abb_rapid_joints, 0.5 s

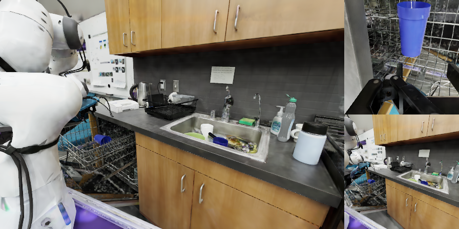R joints 41 39 1 -99 -28 155 -11, 561 485 -9, 37 5 -93, -91 24 -34, 65. Camera -153 -410 319, 91 32 -28, 34 -94 2
MoveAbsJ [40.9,38.5,1.3,-99.2,-28.4,154.9,-11.0], vmax, fine, tool0;
g_MoveTo 65.0;

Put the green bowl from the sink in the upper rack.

MoveAbsJ [25.0,17.8,14.1,-111.9,-11.6,137.1,-40.1], vmax, fine, tool0;
g_MoveTo 39.7;
